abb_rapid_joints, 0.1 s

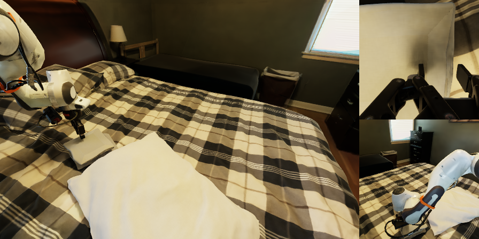R joints 22 54 14 -93 -21 144 62, 556 377 41, 0 -1 -100, 26 96 -1, 49. Camera 176 -396 605, 75 38 -54, 47 -88 4
MoveAbsJ [21.6,53.6,13.7,-93.1,-21.0,144.4,61.7], vmax, fine, tool0;
g_MoveTo 49.5;

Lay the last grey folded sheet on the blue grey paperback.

MoveAbsJ [21.4,53.2,13.8,-93.4,-20.9,144.5,61.6], vmax, fine, tool0;
g_MoveTo 48.9;
